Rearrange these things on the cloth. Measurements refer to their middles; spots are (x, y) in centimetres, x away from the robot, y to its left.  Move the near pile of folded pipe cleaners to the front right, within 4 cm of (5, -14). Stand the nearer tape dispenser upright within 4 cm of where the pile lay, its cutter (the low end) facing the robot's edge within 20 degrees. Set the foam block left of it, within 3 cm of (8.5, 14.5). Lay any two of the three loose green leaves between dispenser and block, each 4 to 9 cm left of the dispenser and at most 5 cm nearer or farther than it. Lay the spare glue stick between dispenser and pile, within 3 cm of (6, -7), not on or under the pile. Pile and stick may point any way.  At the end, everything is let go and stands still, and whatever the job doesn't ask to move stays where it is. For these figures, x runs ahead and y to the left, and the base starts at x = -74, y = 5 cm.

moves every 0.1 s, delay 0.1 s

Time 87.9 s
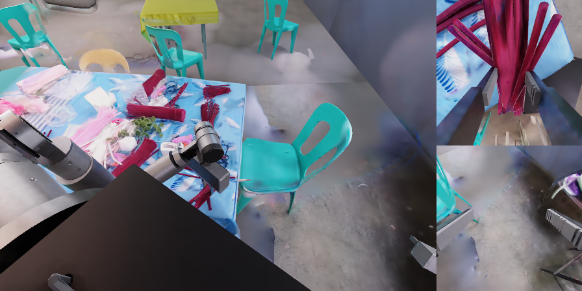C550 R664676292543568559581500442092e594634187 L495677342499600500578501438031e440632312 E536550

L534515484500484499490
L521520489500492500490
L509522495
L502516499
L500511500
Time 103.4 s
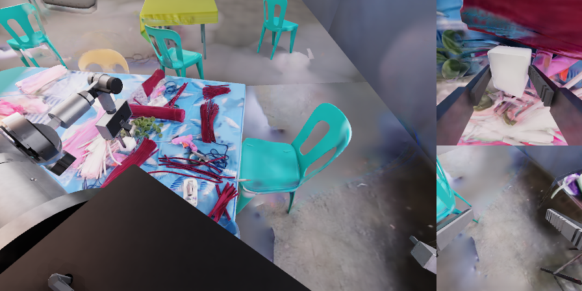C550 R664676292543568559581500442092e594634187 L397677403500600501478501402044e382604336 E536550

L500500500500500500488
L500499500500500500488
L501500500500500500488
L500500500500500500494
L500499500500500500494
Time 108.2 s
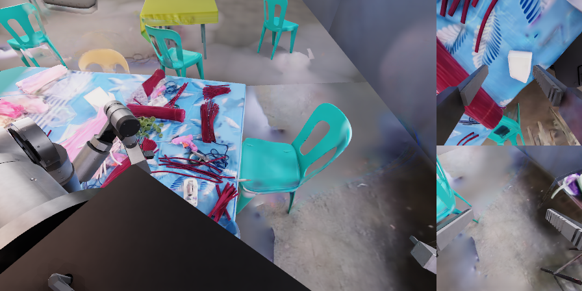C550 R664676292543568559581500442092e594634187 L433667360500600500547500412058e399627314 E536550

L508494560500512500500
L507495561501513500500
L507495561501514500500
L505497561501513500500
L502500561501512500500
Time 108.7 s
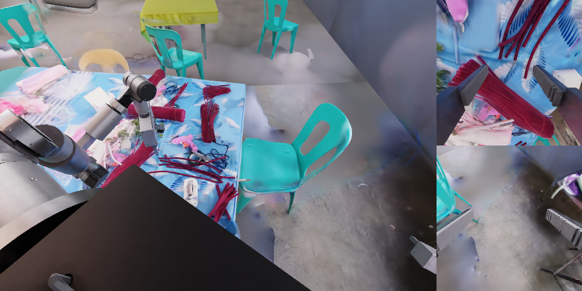C550 R664676292543568559581500442092e594634187 L437666392500600500523500403058e402615338 E536550

L499503556500510500500
L497505551500508500500
L497505539501505499500
L497504530
L498502515
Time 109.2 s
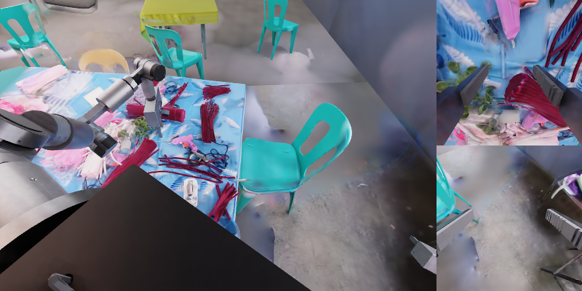C550 R664676292543568559581500442092e594634187 L435670415500600500510500401058e407603352 E536550

L500499505
hold
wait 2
L502509500500501500494
L505518500500501500494
L504528499500501500488
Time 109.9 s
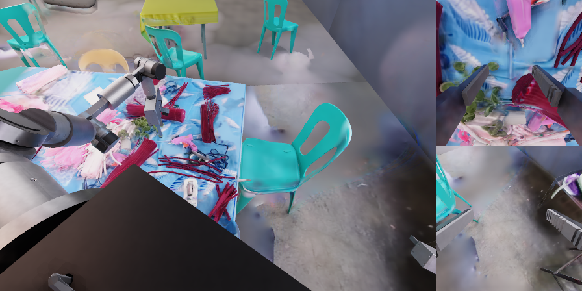C550 R664676292543568559581500442092e594634187 L435672418500600501510501401054e409602353 E536550

L502535499500501500488
L500533499499500500488
L500527500499500500488
L501518500500500500488
L501511500500500500488
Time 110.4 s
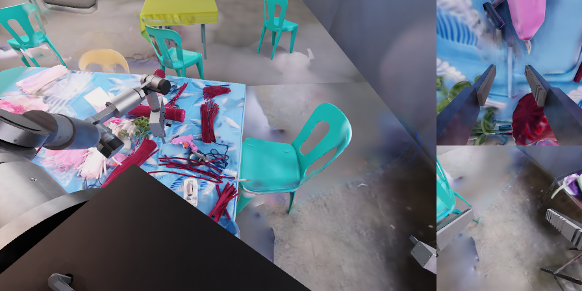C550 R664676292543568559581500442092e594634187 L435688417500600500510500400034e412604352 E536550

L500508500500500500489
L500506500500500500493
L500503500
hold
hold
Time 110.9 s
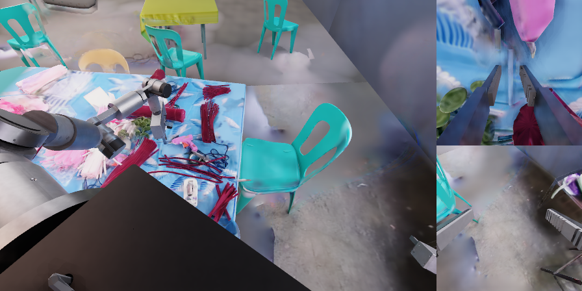C550 R664676292543568559581500442092e594634187 L436690417500600500509500400024e413605352 E536550

hold
L500500500500500500477
L500500500500500500477
L500500500500500500487
L500499500500500500495
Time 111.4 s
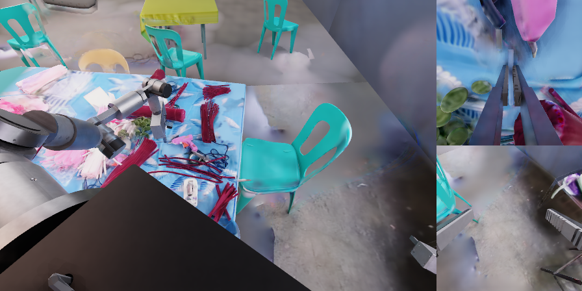C550 R664676292543568559581500442092e594634187 L436690417500600501509501400006e413605352 E536550

L500499500500500500495
L500500500500500500495
L501493501
L502486502
L503478503
L505472503
L506472503
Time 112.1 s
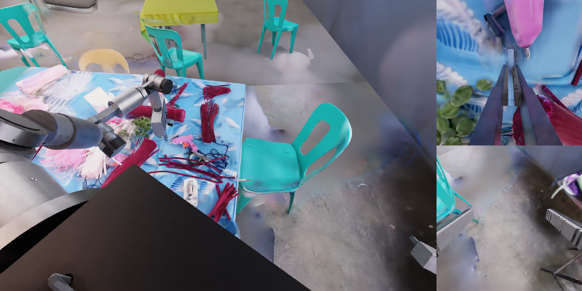C550 R664676292543568559581500442092e594634187 L438683417500600500509500400006e413603353 E536550

L507472503
L504483502
L501496501
hold
hold
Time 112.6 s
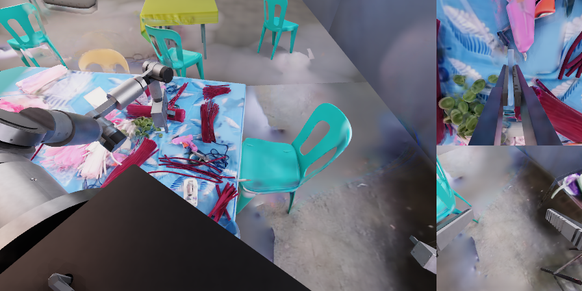C550 R664676292543568559581500442092e594634187 L440675419501600501509501400006e414602354 E536550

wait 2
L509495492
L519491485
L527488476500495500495
L534486469500489500495
L535489462500481500495
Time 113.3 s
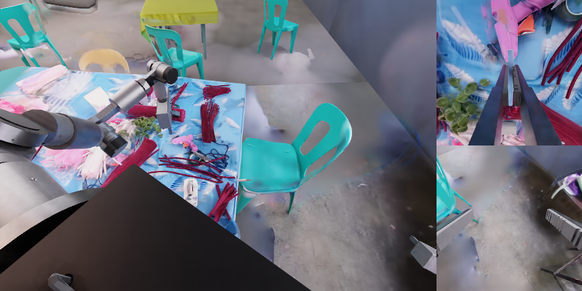C550 R664676292543568559581500442092e594634187 L448671411500600501515501401006e415605351 E536550

L532491459500474501495
L528495457500472500495
L525497459500471500495
L522499460499471500495
L521500460500472500495
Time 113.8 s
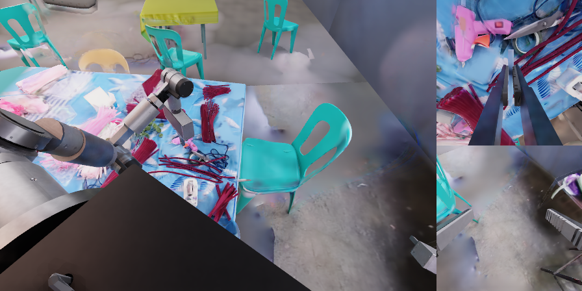C550 R664676292543568559581500442092e594634187 L464667390499600501562501421006e426618340 E536550

L520500461500472500495
L520500461499471500495
L520500460500471500495
L522499458500472499495
L524499454500472500495
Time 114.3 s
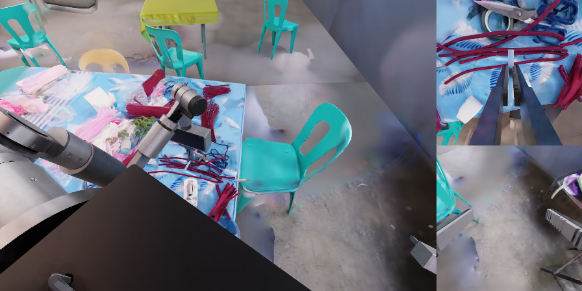C550 R664676292543568559581500442092e594634187 L476666368499600501596501471006e442628321 E536550

L525499451500471500495
L524514454499479499495
L521529458499488500495
L511539476500495500495
L503544491
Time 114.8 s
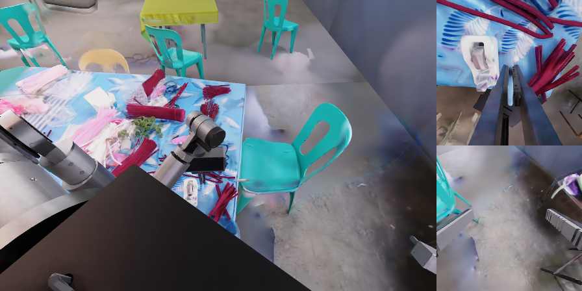C550 R664676292543568559581500442092e594634187 L488676346500600500600500503006e450632301 E536550

L498536498
L499527499
L499517500
L499511500
L500505500
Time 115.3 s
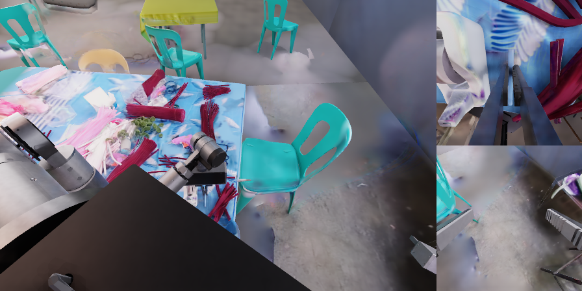C550 R664676292543568559581500442092e594634187 L487689347500600501600500503006e445634295 E536550

hold
hold
hold
L500500500500500500517
L500500500500500500517
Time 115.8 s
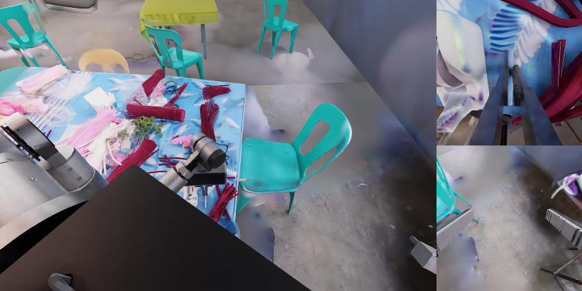C550 R664676292543568559581500442092e594634187 L487690346500600501600500503008e445634295 E536550

L500499500500500500511
hold
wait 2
L500488500
L500476500
L501462500
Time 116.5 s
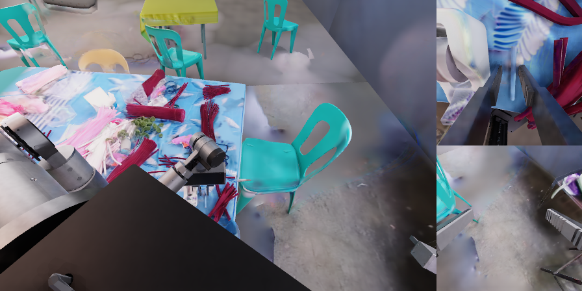C550 R664676292543568559581500442092e594634187 L486686346499600500600501504022e447634297 E536550

L501452501
L491455517501498500500
L481462532501496501500
L473478544502492501500
L469492551503490501500
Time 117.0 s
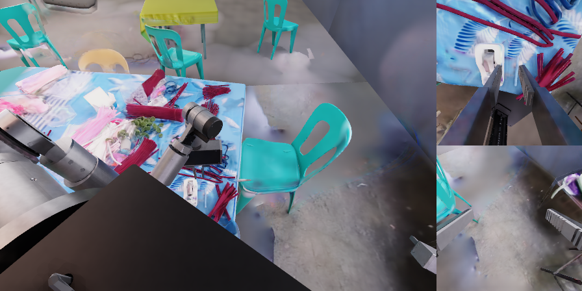C550 R664676292543568559581500441092e594634187 L480665358499600502599501510022e451630309 E536550

L467497554504488501500
L467497554504487501500
L467498552504487502500
L467497553505486502500
L467497553505486502500
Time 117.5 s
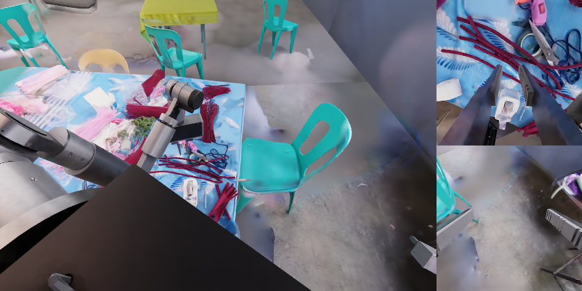C550 R664676292543568559581500442092e594634187 L462665385494599508594503534022e445625325 E536550

L466497554504486502500
L466497554504486501500
L466497553504486501500
L464502551504487502500
L463505550504488502500
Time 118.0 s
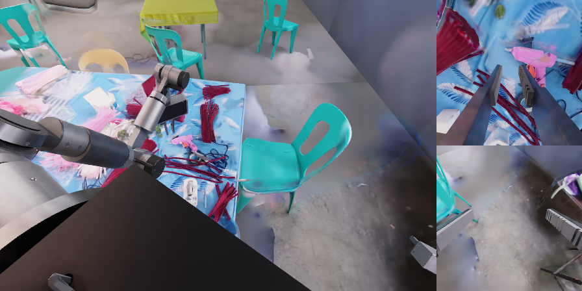C550 R664676292543568559581500442092e594634187 L444666414488598513582503557022e439616340 E536550

L464509545503490501500
L467511540503491501500
L473510530502495500500
L479508523501498500500
L489504512
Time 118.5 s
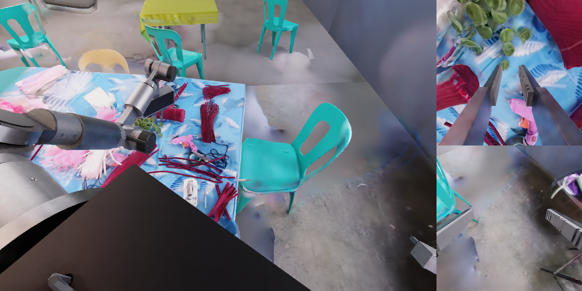C550 R664676292543568559581500442092e594634187 L428672432485598515574502567022e432607350 E536550

L497499503
hold
hold
hold
hold
L498508501500500500515
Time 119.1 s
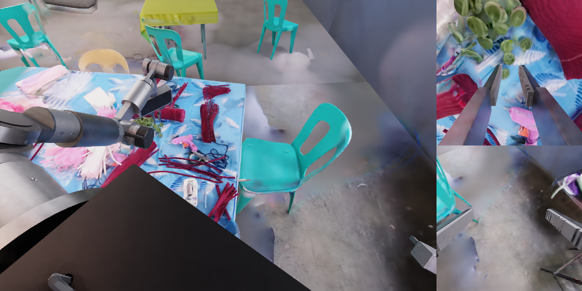C550 R664676292543568559581500442092e594634187 L427672433485598515574501567022e431605352 E536550

L496517503500500500515
L495525504500500500507
L494530504
L495524504
L497518503
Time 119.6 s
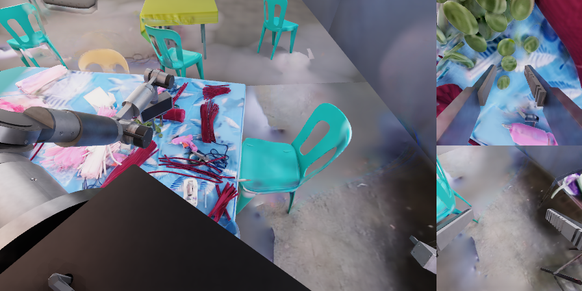C550 R664676292543568559581500442092e594634187 L425685434485598514574502567037e431604353 E536550

L498512503
L499508502
L499503501
hold
hold
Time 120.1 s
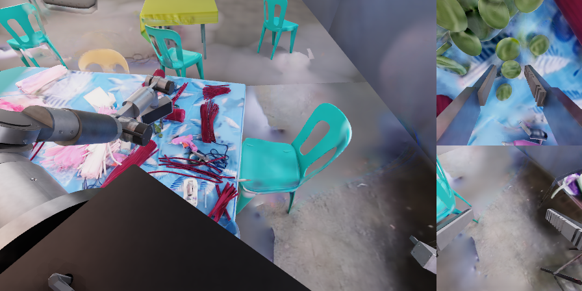C550 R664676292543568559581500442092e594634187 L424688435485598515574502567037e430603354 E536550

hold
L500500500500500500494
L500500500500500500494
L500500500500500500488
L500500500500500500488
L500500500500500500488
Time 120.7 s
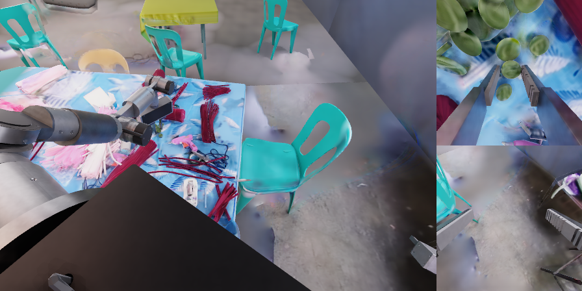C550 R664676292543568559581500442092e594634187 L424688435485598515574502567026e430603354 E536550

L500499500500500500488
L500499500500500500489
L500500500500500500494
L500500500500500500494
L501489500500500500494
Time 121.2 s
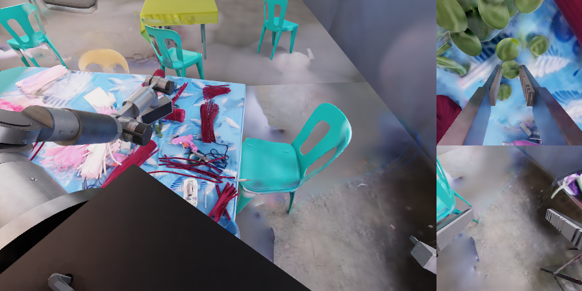C550 R664676292543568559581500442092e594634187 L424688435485598515574502567022e430603353 E536550

L501479499500500500504
L505471496
L508465494
L505480495
L501496498
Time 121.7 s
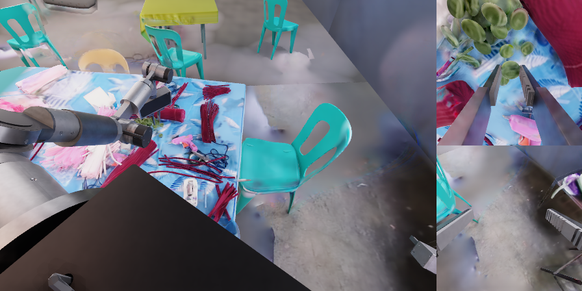C550 R664676292543568559581500442092e594634187 L426674435485598516574501567022e430604352 E536550

hold
hold
hold
L509495490
L517490480
L525489465499503499500
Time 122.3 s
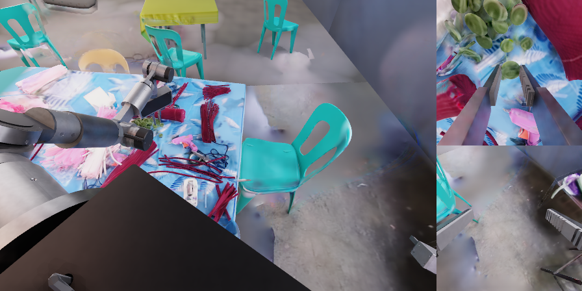C550 R664676292543568559581500442092e594634187 L429672431485598516574501567022e432608348 E536550

L529487456498506499500
L528491445496512499500
L525493440495516498500
L521497435494518498500
L518500435494519498500
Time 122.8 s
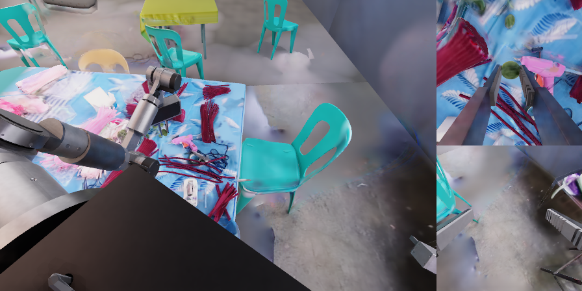C550 R664676292543568559581500442092e594634187 L443666402491599512588502548022e435622333 E536550

L517501434494520498500
L516500434493520497500
L516500435494519497500
L516499435495518498500
L516508437495514499500
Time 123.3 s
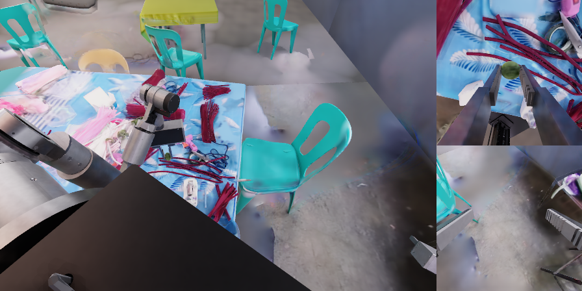C550 R664676292543568559581500442092e594634187 L452666368498600504599501513022e434631314 E536550

L515516439496510499500
L509533462498505499500
L503548484
L500541494
L499532497
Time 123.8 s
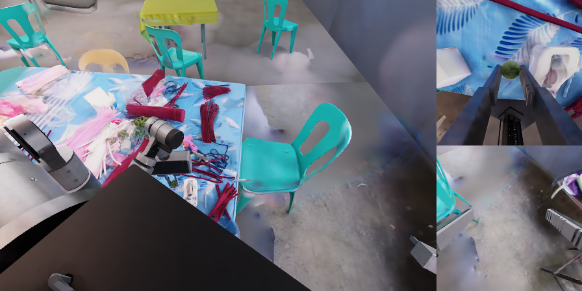C550 R664676292543568559581500442092e594634187 L456684350499600500600501503022e431636296 E536550

L499520499
L499512499
L500506500
hold
hold
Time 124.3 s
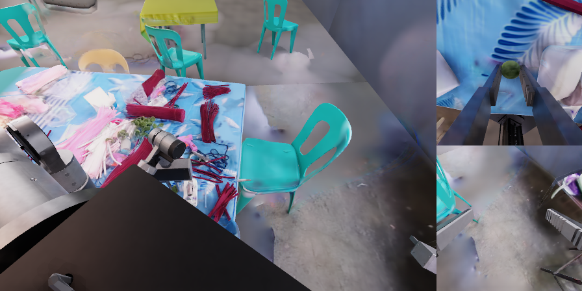C550 R664676292543568559581500442092e594634187 L457689351499600501600501503022e428637292 E536550

hold
L500499500500500500514
L500499500500500500513
L500500500500500500507
hold
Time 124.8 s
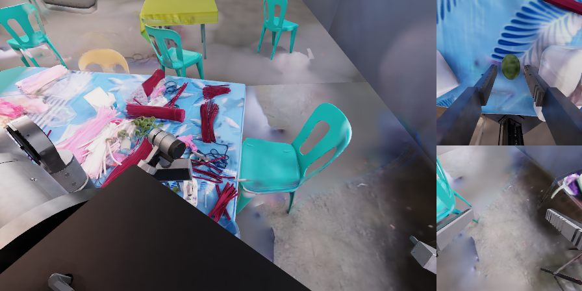C550 R664676292543568559581500442092e594634187 L457689351499600501600501503035e429637292 E536550

hold
hold
L500487500
L500475500
L500461501
L500451501
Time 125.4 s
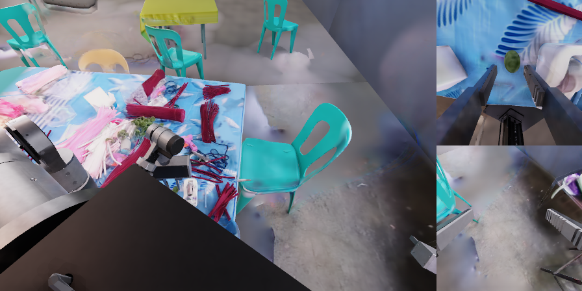C550 R664676292543568559581500442092e594634187 L456680350499600500600501504035e431636297 E536550

L495457522501497500500
L489467541501494500500
L485480554502492500500
L483492561502490500500
L482497562501489501500
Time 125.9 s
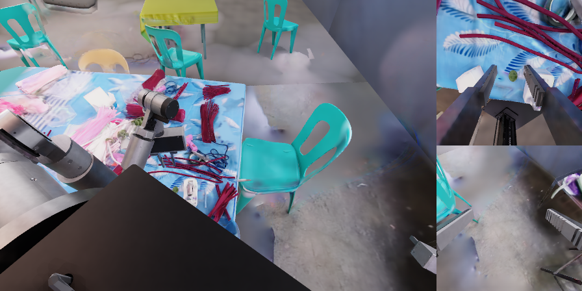C550 R664676292543568559581500442092e594634187 L450666370499600501599501516035e436630317 E536550

L483496562502489500500
L482496562502489500500
L481497562502488500500
L479500561502489500500
L478504559502490501500
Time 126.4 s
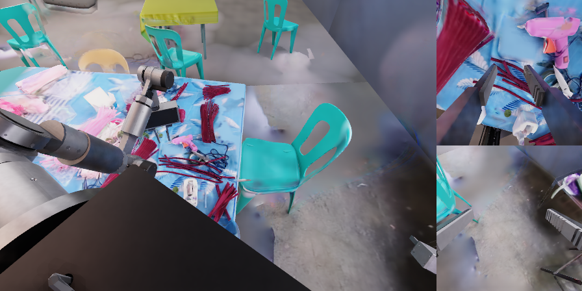C550 R664676292543568559581500442092e594634187 L441666403497600503594501535035e432618338 E536550

L476508554501491501500
L476511548501493500500
L480510537501495500500
L485508528
L492504514
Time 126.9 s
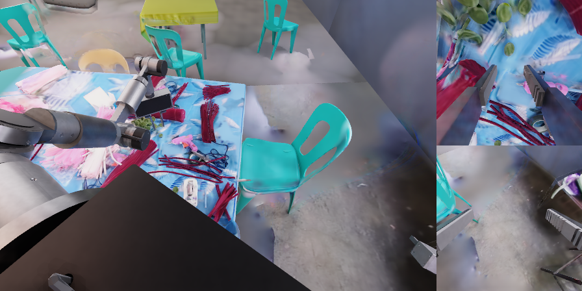C550 R664676292543568559581500442092e594634187 L430672425496600504589502546035e428605352 E536550

L498500504
L500500500
hold
L499508501500497500500
L499516501500495500500
L499525501500493499500
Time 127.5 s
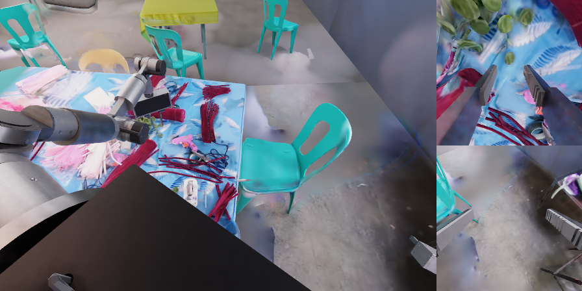C550 R664676292543568559581500442092e594634187 L429675427496600505587501550035e428603354 E536550

L500531501500492499500
L500528501500496500500
L499523501
L499515501
L500510500
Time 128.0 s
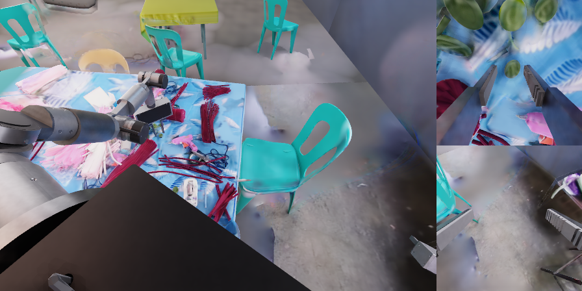C550 R664676292543568559581500442092e594634187 L427689427496600504583501556035e428602354 E536550

L500507500
L500506500
L500503501
hold
hold
